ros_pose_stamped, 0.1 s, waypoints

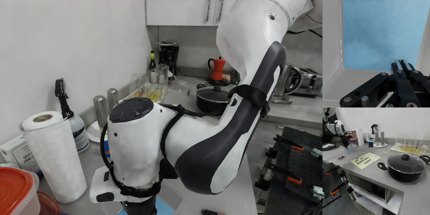R 424 514 42, -1 1 -100, -100 -9 1, 6. Camera 259 645 495, 56 -69 -47, -77 -63 1
pose: {position: {x: 0.4240, y: 0.5138, z: 0.0418}, orientation: {x: -0.738, y: 0.675, z: 0.008, w: 0.001}}
gripper: {position: 0.0056}

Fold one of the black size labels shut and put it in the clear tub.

pose: {position: {x: 0.4236, y: 0.5149, z: 0.0414}, orientation: {x: -0.732, y: 0.681, z: -0.001, w: 0.002}}
gripper: {position: 0.0000}
